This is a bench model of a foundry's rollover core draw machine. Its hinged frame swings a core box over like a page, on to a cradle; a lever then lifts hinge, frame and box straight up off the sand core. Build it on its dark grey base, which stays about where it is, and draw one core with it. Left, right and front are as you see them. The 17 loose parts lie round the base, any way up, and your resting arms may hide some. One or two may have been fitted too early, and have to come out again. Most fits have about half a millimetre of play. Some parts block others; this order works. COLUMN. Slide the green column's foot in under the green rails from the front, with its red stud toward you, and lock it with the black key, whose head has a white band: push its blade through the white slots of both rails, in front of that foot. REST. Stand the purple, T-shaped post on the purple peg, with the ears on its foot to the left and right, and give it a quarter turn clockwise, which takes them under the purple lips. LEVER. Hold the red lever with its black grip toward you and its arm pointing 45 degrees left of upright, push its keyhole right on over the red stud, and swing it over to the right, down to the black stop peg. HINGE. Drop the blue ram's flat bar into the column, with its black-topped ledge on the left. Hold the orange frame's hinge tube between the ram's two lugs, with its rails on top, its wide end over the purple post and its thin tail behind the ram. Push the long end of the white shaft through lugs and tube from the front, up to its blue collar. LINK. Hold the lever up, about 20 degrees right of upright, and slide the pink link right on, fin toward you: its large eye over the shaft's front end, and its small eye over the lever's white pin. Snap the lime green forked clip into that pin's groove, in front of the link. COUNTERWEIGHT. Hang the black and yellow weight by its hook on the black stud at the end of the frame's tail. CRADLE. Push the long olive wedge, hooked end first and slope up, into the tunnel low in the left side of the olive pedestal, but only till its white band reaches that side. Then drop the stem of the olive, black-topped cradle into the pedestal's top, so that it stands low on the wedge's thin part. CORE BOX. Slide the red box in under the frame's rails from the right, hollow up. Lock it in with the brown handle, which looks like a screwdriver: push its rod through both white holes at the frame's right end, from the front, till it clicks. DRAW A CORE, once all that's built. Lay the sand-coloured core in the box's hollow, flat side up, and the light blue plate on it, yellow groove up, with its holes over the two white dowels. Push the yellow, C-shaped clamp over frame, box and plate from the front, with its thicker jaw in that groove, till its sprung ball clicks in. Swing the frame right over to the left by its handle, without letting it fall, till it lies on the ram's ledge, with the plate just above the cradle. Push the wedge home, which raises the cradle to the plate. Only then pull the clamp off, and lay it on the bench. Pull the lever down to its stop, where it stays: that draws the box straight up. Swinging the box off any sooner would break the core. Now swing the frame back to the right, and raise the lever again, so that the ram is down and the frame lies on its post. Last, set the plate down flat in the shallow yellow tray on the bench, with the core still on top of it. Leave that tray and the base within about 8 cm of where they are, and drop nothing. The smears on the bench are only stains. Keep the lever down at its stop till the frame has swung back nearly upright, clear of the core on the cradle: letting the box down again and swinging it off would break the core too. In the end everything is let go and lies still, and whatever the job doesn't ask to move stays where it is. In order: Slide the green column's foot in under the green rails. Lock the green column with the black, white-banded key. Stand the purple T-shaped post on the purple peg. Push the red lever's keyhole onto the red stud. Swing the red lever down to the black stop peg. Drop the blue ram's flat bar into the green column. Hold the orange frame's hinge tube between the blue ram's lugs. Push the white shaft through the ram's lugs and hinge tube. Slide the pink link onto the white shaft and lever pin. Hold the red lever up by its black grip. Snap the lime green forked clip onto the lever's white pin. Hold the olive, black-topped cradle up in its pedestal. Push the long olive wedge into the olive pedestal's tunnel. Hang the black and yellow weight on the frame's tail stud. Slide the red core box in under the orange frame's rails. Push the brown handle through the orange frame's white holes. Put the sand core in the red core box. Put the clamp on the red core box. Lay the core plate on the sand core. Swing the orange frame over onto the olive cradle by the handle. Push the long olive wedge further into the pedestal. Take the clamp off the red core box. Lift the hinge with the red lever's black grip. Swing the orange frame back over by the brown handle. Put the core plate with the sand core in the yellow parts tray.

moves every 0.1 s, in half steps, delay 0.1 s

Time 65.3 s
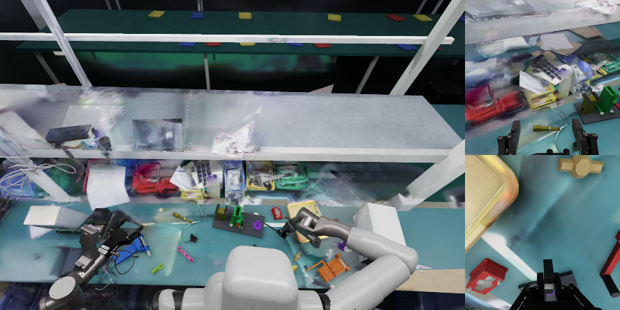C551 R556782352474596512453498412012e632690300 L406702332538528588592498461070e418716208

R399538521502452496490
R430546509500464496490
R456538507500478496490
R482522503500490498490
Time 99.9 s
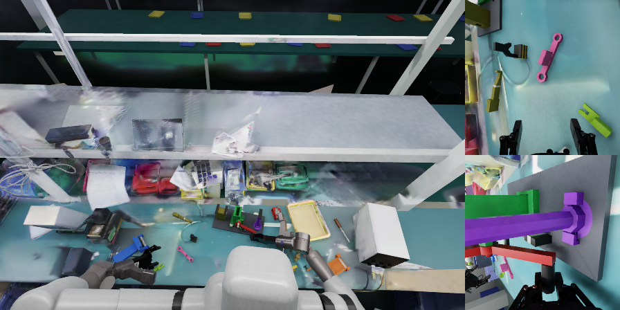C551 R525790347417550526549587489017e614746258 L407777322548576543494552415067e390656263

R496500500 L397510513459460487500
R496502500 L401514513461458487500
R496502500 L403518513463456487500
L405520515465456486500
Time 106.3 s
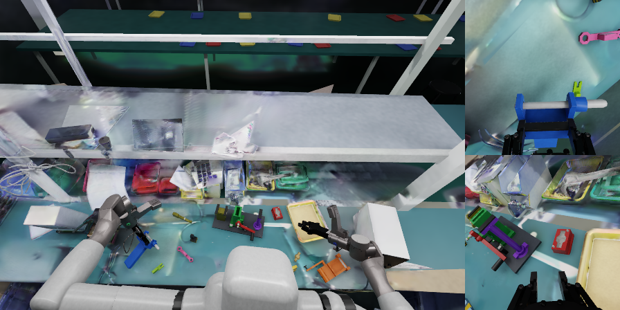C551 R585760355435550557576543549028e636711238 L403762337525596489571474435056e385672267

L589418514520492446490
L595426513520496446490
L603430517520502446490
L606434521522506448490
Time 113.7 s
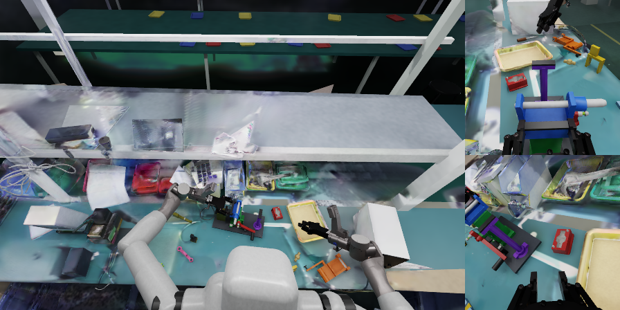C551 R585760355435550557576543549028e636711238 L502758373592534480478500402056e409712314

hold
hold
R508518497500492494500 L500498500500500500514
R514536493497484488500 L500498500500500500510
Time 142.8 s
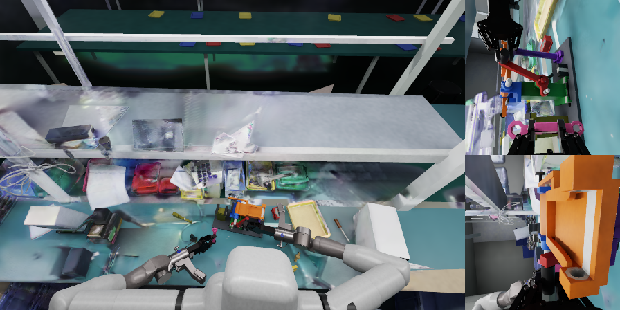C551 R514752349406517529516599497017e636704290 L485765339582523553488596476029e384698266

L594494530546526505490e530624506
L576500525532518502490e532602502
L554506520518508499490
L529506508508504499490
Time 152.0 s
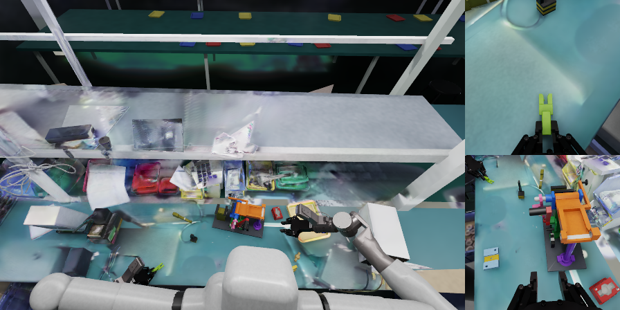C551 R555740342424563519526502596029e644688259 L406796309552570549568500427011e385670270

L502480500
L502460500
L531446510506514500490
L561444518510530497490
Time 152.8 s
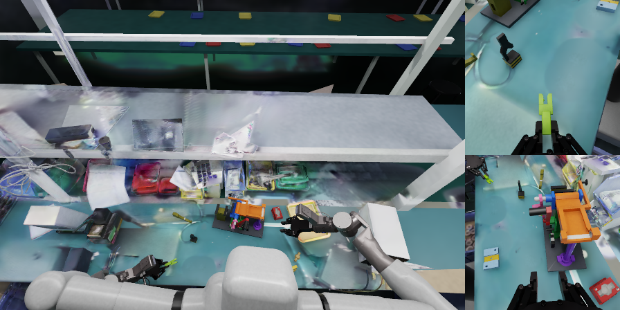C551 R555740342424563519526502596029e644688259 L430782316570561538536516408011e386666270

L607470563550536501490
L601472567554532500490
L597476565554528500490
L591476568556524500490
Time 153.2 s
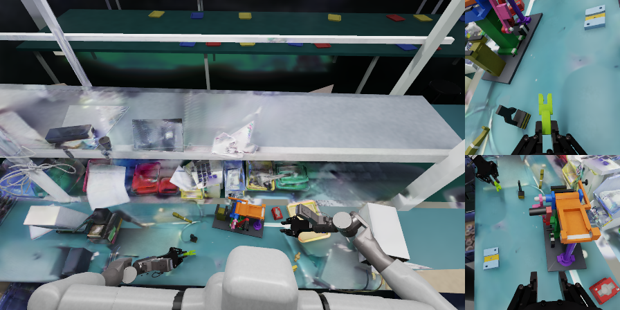C551 R555740342424563519526502596029e644688259 L450778327579548539512550414011e384677266

L587478566558518500490
L583480566560514502490
L579484565560512502490
L577484565560508502490
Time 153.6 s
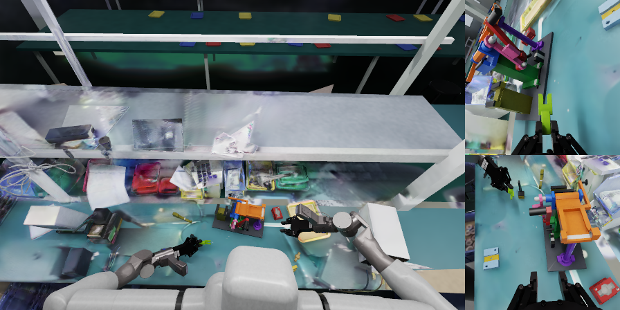C551 R555740342424563519526502596029e644688259 L467775339583532545500582442011e384694266

L571490563560504504490
L568492561560504504490
L560498556558502504490
L554500554554498504490e544604503
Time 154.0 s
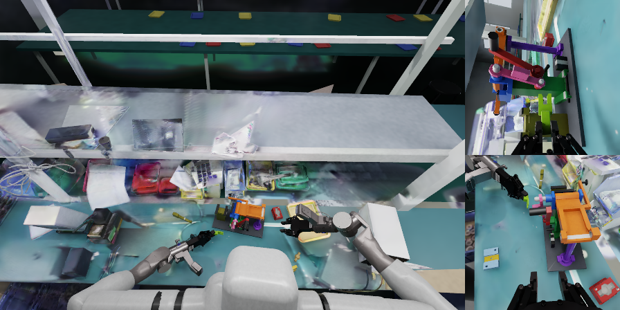C551 R555740342424563519526502596029e644688259 L482774351584514552494598483011e388713268

L541504539540498503490e538580499
L524504528526496500490
L509504515512498501490
L503500508
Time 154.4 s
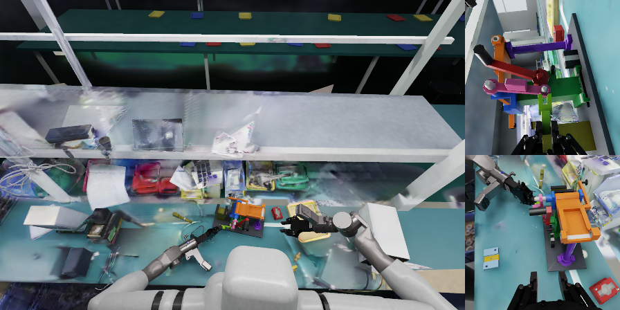C551 R555740342424563519526502596029e644688259 L488775356584504555493600504011e393726268

hold
hold
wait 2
L506500500500504502490
L514498499500508506490
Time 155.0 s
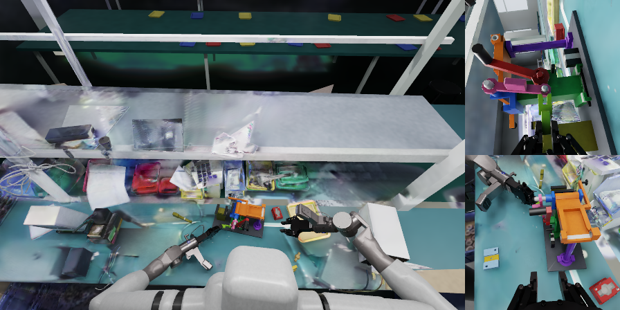C551 R555740342424563519526502596029e644688259 L488775356584504554492600505011e394726269

L512498499500504504490
L510496497
L510500497
L512502497
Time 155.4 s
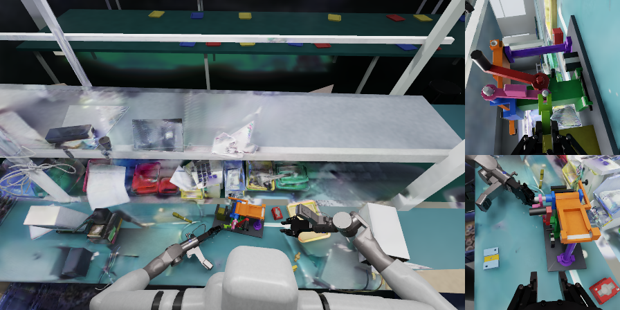C551 R555740342424563519526502596029e644688259 L490775356585506552490599505011e394726269

L512502495
L514500493
L516500493
L518500493498502498490
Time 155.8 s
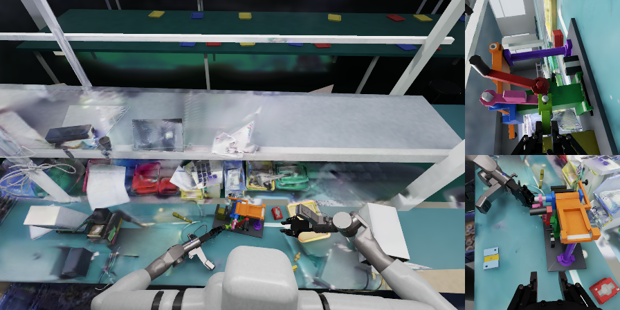C551 R555740342424563519526502596029e644688259 L493775356585506553490599505011e395727269

L512500493
L506498496
L500500500
L494500502500500500490
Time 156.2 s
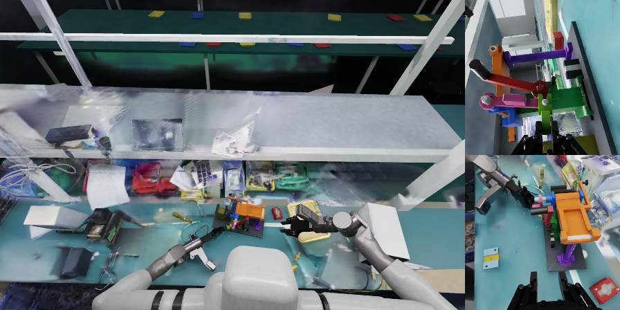C551 R555740342424563519526502596029e644688259 L493775355585506552490599504011e395728269

L496500502
hold
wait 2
R489488493499496492500 L498498500500500500514
R479476485499492484500 L498498500500500500509
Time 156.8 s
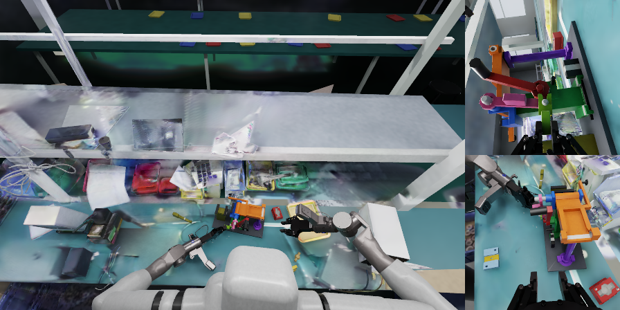C551 R555740341426565518526503596029e644689262 L493775356585506552490599504012e394727269

R443458486504482472510 L481498489500500500507
R415452490507476463510 L466496478
R386458504512476467515 L469490464513504509500
R375476521512482471510 L481480453523508516500
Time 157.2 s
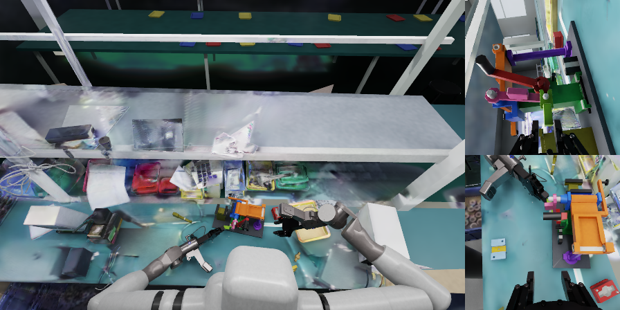C551 R541734340441580512515496599040e639689280 L488774352586506551488599509020e392723268

R372498531508486477514 L505472452534514524500
R375510541507492483509 L523468456544520529500
R381526548503496490513e397516627 L526466468546524529500
R385538550502498494509 L517470479546526529500
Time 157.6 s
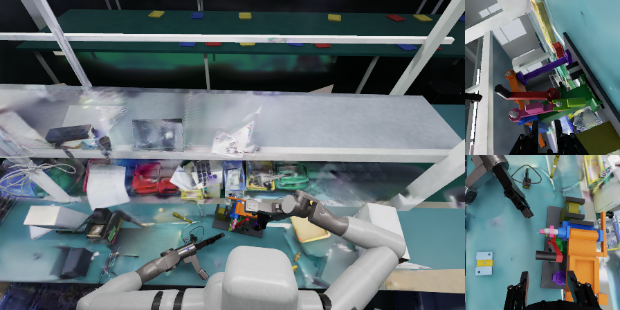C551 R517736348452586514509489599056e624689310 L491768342591509541473588539020e388716267

R394548558498504498512 L507476491546526529500
R400554559496506498508 L502478500546528529500
R412564564494508500508e407512553 L493482509544530529506
R416570566492510503500e413508542 L487486515542530529506
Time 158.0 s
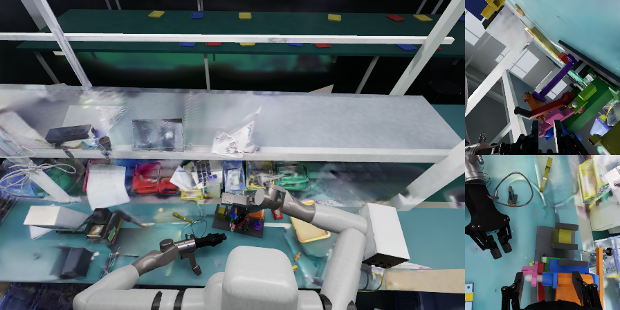C551 R497746361452587514513491599068e604694325 L492765340595518525469563571021e387713270

R435572571490512501500 L476494526540530529505e503506518
R442572566488510503500 L470496532540532531500e508512522
R461558551490508503500 L461500543540532531500
R478542534492506501500 L457500547538532531500
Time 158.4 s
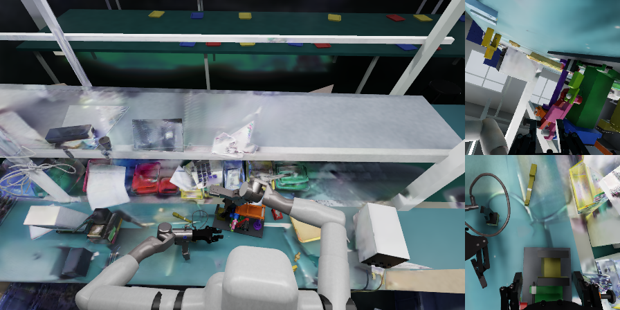C551 R486759374451587512520498598069e591697330 L486766344593535509479533592026e389713275

R489520517 L448508556536532534505
R496508506 L440510560535534536505
L429514569531532536505
Re498484502 L421516576531532538500
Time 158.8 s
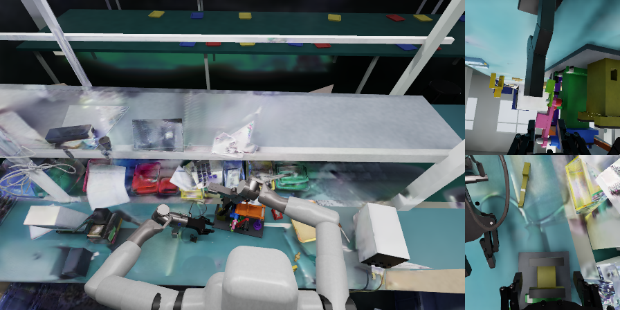C551 R485762376451587511521500598069e587698331 L473770355581558498499506600031e391712286

Re498480504 L409524580527530540500e510424586
R500498504 L399526579525530542500
L383530580521528543505
L375532581517524543505
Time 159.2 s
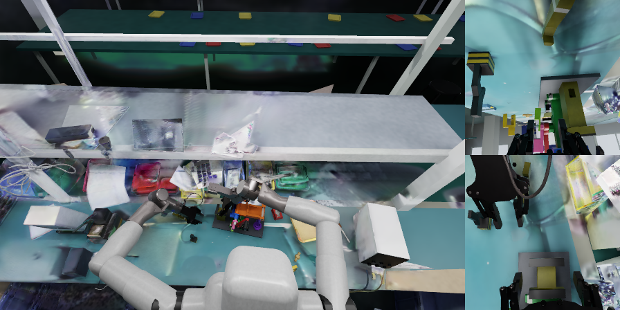C551 R485762376452587511521500598069e587696331 L455776369562578494522491597034e395702301

L375530571511518541505
L376530561507514538500
L379530541502510534500
Re500484502 L381528524498508530500
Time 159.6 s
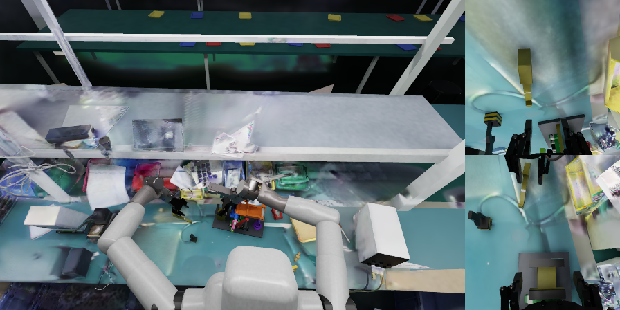C551 R484762376451587511521500598069e587695331 L431782381539592492535493593038e403692313

Re500482502 L410520506495504520500
L438514498495500512500
L470510494494500506500e513496511
L490504497e509492509
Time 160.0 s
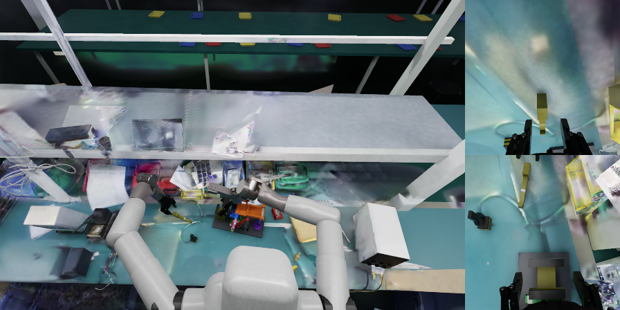C551 R485762376452587511521500598069e587694332 L417785381530595488537500593038e407691318

L494500498
L498500500
hold
hold
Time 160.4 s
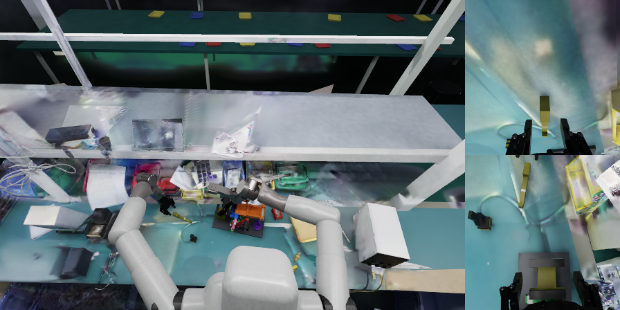C551 R484762376451587511521500598069e587694332 L417785381529595488537500593038e408691318

hold
R492512501 L504514498502500502500
R486524503 L510528495
R482538501 L511538489
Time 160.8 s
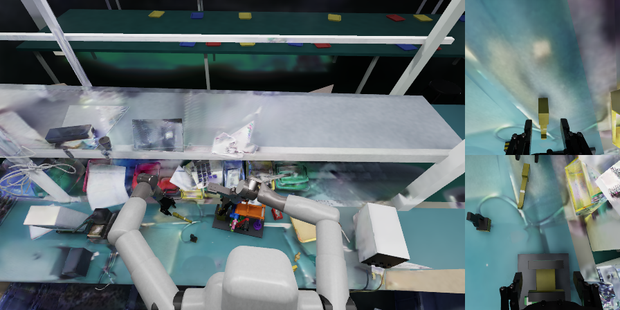C551 R483764377451587511521500598069e585695332 L418787381528595490537499593038e409691319

R480544503 L511546489498502502500e515502513
R480540503 L513544489e519498517
R482534503 L505536492
R492520501500500500460 L500518496500500502461
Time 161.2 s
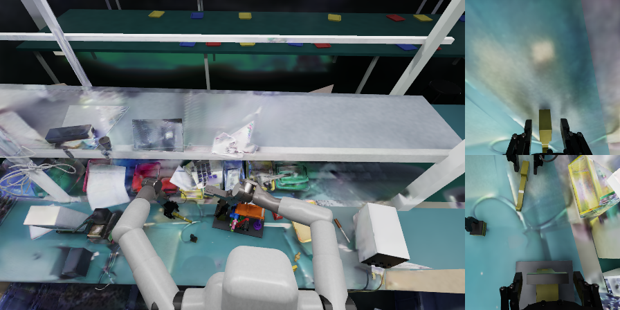C551 R479771378451587511521500598069e581698332 L420795380528595489538500592038e410692320

R498510498500500500460 L502508498500500500461
R500502500500500500460 L500502498500500500474
R502502500500500500460 L498500500500500500485
R502502500500500500460 L498500500500500500485
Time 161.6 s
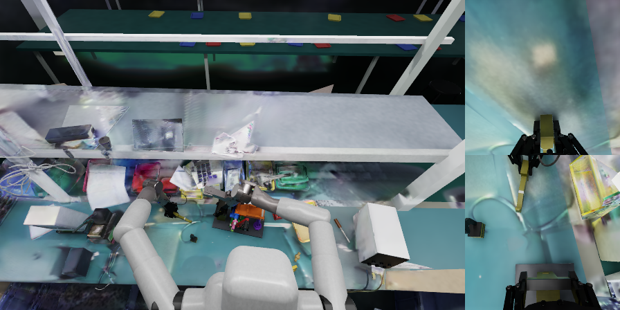C551 R479772378451587511521500598056e580698332 L420796379528595489538500592015e411692320

R502502500500500500460 L498500500500500502485
hold
hold
hold
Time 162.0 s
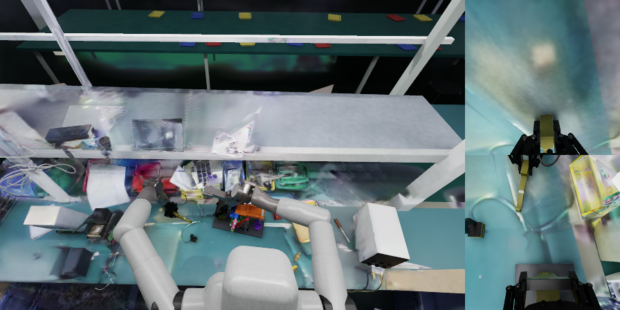C551 R478772378451586511521500598056e580698332 L420796380527596489538500592015e410692320

hold
R502490500 L500484498
R502478500 L500468498
R500468500 L524456506500496498490
R500466500 L549454511500492498490
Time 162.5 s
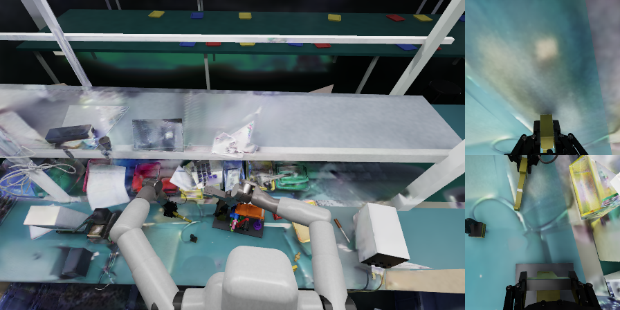C551 R479770377451587511521499598056e580698332 L421792379527596489536501593015e410689320

R500472502 L587474512500488496490
R500480502 L611494514500486496490e521478517
R498486502 L617504512500488496490e530486522
R498486502 L605504511500488496490
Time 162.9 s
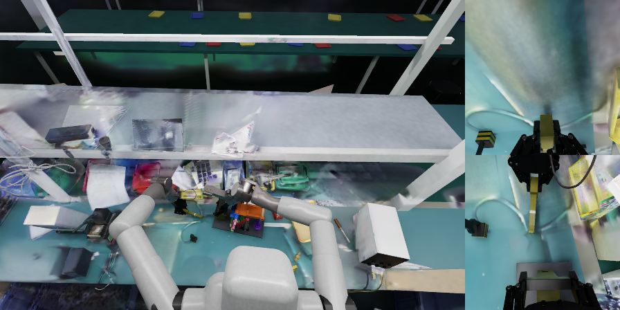C551 R479768377451587511521499598056e581697332 L441789382530595492526500596016e412685321

R498488502 L575502509500490496490
R498488502 L557502506500494498490
R500488502 L528500504
R500488502 L514498501
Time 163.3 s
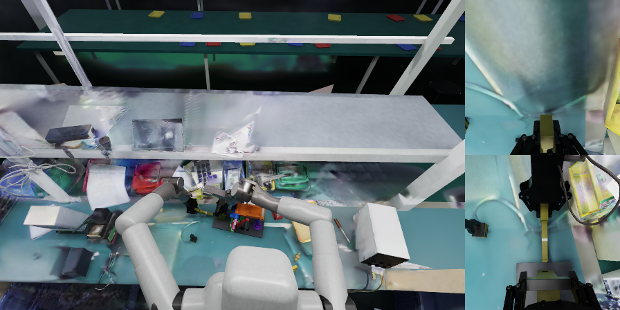C551 R479768377451587511521499598056e581697332 L452790383531595493521500598016e415685324

R498488502 L504498502
R498488502 L504498502
R498488502 L504498502
R498488502
R498488502
R498488502
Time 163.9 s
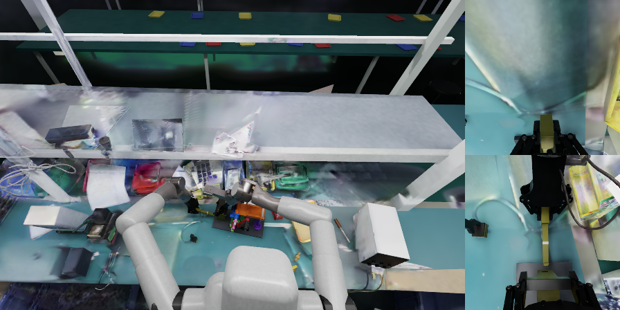C551 R479768377451587511521499598056e581697332 L452790383532595493521500598016e415685324

R498488502
R498488502
R498488502
R498488502
R498488502
R498488502 L506500498
R498488502 L514500493
R498488502 L516500495
R498488502 L512498497
R498488502 L510498499
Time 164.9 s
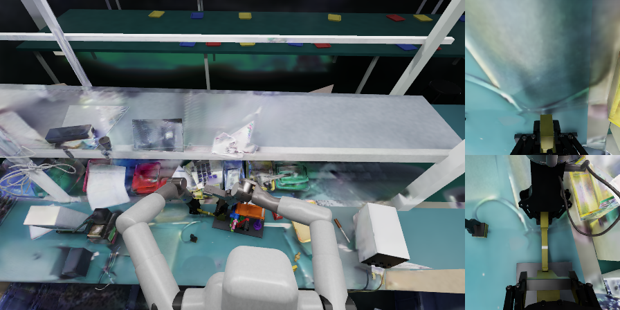C551 R479768377451587511521499598056e581697332 L454790382532595493521500598016e416684324

R498488502 L510498499
R498488502 L512498499
R498488502 L514498497
R498488502 L510498497
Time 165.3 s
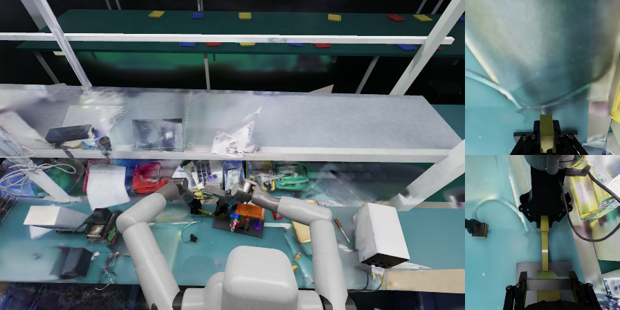C551 R479768377451587511521499598056e581697332 L457790382532595493521500598016e416684324

R498488502
R498488502
R498488502
R498488502
R498488502
R498488502
R498488502
R498488502
R498488502
R498488502
R498488502
R498488502
R498488502 L514500497
R498488502 L528500494
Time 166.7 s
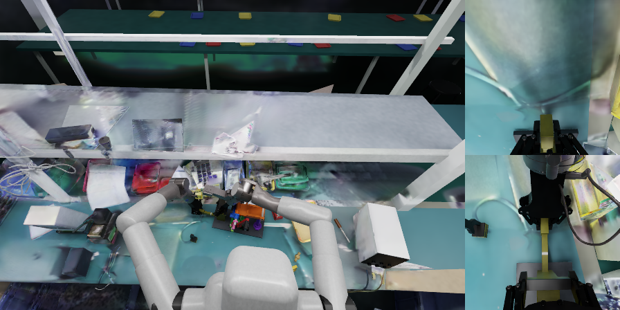C551 R479768377451587511521499598056e581697332 L458790381532595493521500598016e416684324

R498488502 L537502491
R498488502 L537502491
R498488502 L526502494
R498488502 L516504497
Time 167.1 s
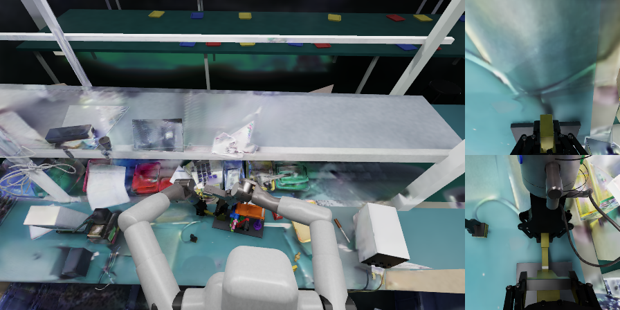C551 R479768377451587511521499598056e581697332 L465790380532594493521500598016e417683325

R498488502 L508502497
R498488502
R498488502
R498488502
